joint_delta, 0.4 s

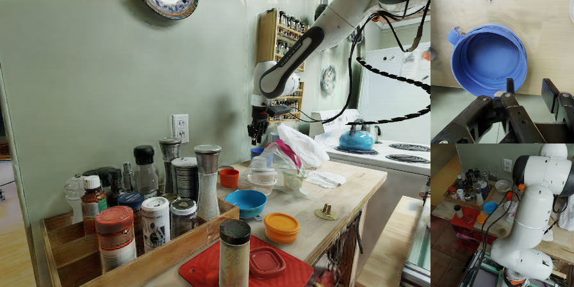R joints 0 20 0 -114 -7 144 1, 646 -12 125, 15 -8 -99, -6 99 -9, 37. Camera 63 758 303, 74 -65 -19, -66 -75 1

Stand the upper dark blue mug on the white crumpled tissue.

R504508498511489502514499
